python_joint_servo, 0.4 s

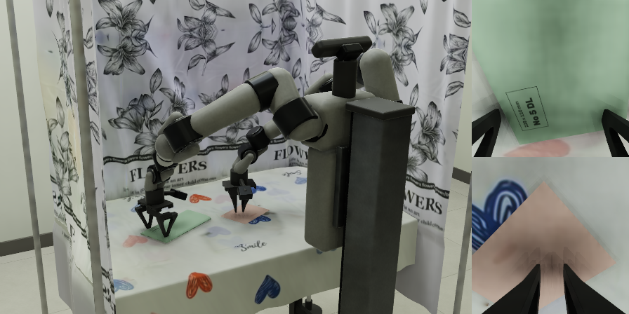R joints -66 12 -91 -77 -21 -4 -59, 402 38 25, -1 0 -100, 38 93 -1, 21. L joints -43 58 -60 -91 -8 27 -61, 425 327 18, -4 0 -100, -99 -15 4, 90. Camera -1131 1080 824, 79 -53 -32, -56 -83 0
right.servo_j([-1.146, 0.216, -1.594, -1.340, -0.374, -0.068, -1.025])
right.gripper.move(0.021)
left.servo_j([-0.748, 1.018, -1.045, -1.585, -0.145, 0.480, -1.059])
left.gripper.move(0.090)

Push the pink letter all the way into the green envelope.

right.servo_j([-1.183, 0.225, -1.619, -1.300, -0.540, -0.374, -0.931])
left.servo_j([-0.741, 1.012, -1.050, -1.580, -0.144, 0.480, -1.066])
left.gripper.move(0.089)
